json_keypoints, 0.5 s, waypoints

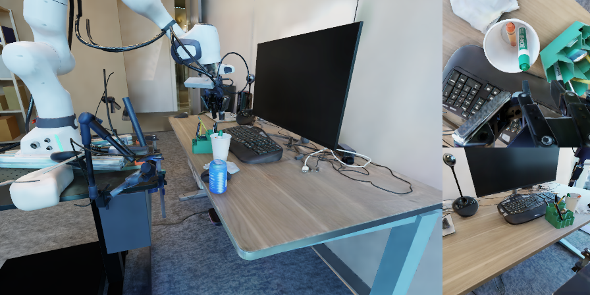R 610 -69 180, 17 10 -98, -60 80 -2, 32. Camera 364 -967 372, 27 90 -34, 96 -28 1
{"arm": {"points": [589.3, -81.7, 297.9, 625.4, -90.4, 180.8, 593.7, -48.5, 179.7]}}

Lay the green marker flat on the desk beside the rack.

{"arm": {"points": [616.1, -106.7, 273.1, 641.9, -106.4, 153.0, 603.1, -70.9, 156.3]}}
